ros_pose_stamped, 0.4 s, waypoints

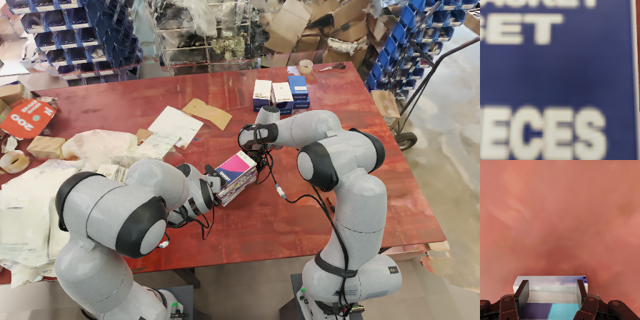R 562 -106 35, -16 23 -96, -79 -61 -1, 60. L 416 79 37, 16 -22 -96, -79 -61 1, 58. Camera -97 -13 1090, 56 -4 -83, -10 -100 -2
right_pose: {position: {x: 0.5619, y: -0.1064, z: 0.0354}, orientation: {x: -0.888, y: 0.438, z: 0.125, w: 0.068}}
right_gripper: {position: 0.0598}
left_pose: {position: {x: 0.4159, y: 0.0788, z: 0.0369}, orientation: {x: 0.888, y: -0.438, z: 0.120, w: 0.065}}
left_gripper: {position: 0.0582}

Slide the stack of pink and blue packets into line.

right_pose: {position: {x: 0.5802, y: -0.1150, z: 0.0283}, orientation: {x: -0.896, y: 0.419, z: 0.131, w: 0.059}}
right_gripper: {position: 0.0593}
left_pose: {position: {x: 0.4105, y: 0.0810, z: 0.0324}, orientation: {x: 0.897, y: -0.418, z: 0.129, w: 0.058}}
left_gripper: {position: 0.0583}
